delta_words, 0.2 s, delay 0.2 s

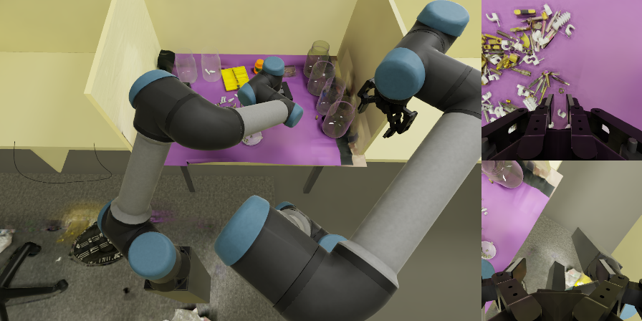R 350 592 448, -1 100 -3, 51 -2 -86, 85. L 117 969 754, 0 100 0, 20 0 -98, 17. Camera 1017, 1 87 49, 100 -1 0

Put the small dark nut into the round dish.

R right 0 L down 3 near 1 tipaway 0 close 1
